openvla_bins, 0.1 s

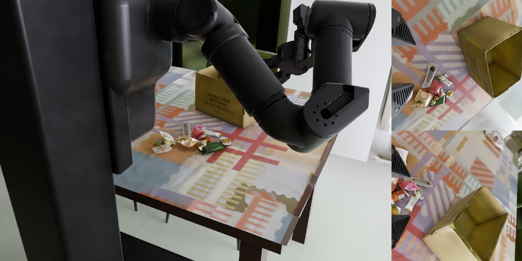R 180 -147 1128, -49 26 83, 87 26 43, 51. L -228 -278 1369, 69 72 9, 15 -3 -99, 51. Camera 656, 0 -88 -48

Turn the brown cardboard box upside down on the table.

133 128 133 126 135 146 118 141 128 136 113 119 122 117
